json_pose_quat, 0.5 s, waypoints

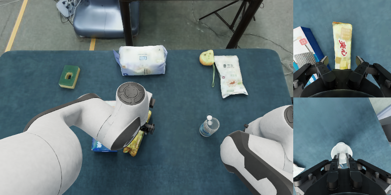R 358 -379 123, 1 0 -100, -82 57 -1, 18. L 441 -8 89, -1 2 -100, -38 -93 -1, 78. Camera 239 -51 868, 39 0 -92, -3 -100 -1
{"right": {"position": [0.358, -0.379, 0.123], "rotation": [0.005, -0.463, 0.886, -0.002], "gripper": 0.018}, "left": {"position": [0.441, -0.008, 0.089], "rotation": [0.009, -0.981, 0.193, 0.007], "gripper": 0.078}}

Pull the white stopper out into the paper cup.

{"right": {"position": [0.362, -0.381, 0.099], "rotation": [0.001, -0.464, 0.886, 0.000], "gripper": 0.031}, "left": {"position": [0.445, -0.012, 0.031], "rotation": [0.000, -0.982, 0.188, 0.001]}}
